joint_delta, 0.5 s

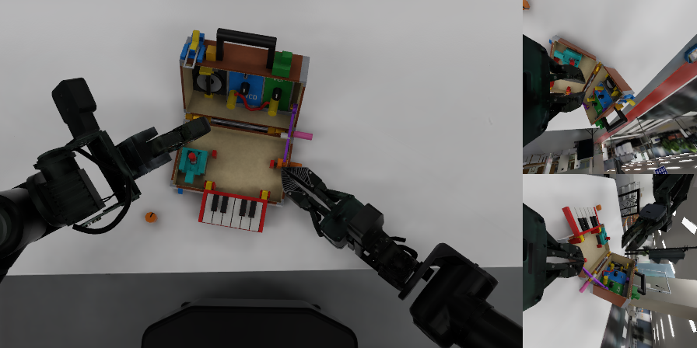R joints -24 -49 70 -93 -41 -15 -3, 448 -57 36, 65 69 -31, 73 -69 1, 0. L joints -23 44 -32 -104 122 28 42, 505 90 119, 51 -54 -67, 19 -69 70, 22. Camera 303 -1 843, 17 -1 -98, 2 -100 2

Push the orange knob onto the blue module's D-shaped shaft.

R503499504503500508499500 L377554448526546704564507
